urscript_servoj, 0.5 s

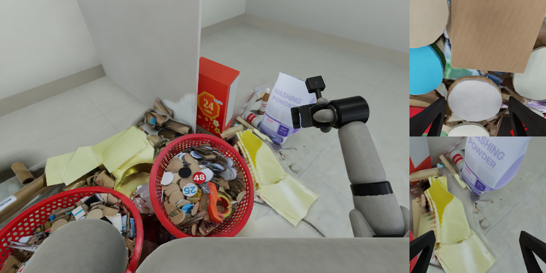R joints 0 20 4 -126 7 73 -1, 591 -284 477, 75 -13 -65, 2 -98 22, 89. L joints 42 38 25 -114 -37 36 -67, 240 437 171, 1 -1 -100, -60 -80 0, 65. Torso joints 178. Base. Camera 65 60 914, 70 0 -72, 0 -100 0
servoj([-0.0048, 0.3490, 0.0753, -2.2034, 0.1205, 1.2682, -0.0240]) # right
rq_move(2) # right
servoj([0.7372, 0.6686, 0.4416, -1.9916, -0.6503, 0.6360, -1.1705]) # left
rq_move(72) # left
set_torso([0.178])
set_base([0.000, 0.000, 0.0000])

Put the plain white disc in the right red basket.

rq_move(4) # right
servoj([0.7341, 0.6677, 0.4405, -1.9863, -0.6507, 0.6319, -1.1647]) # left
rq_move(124) # left
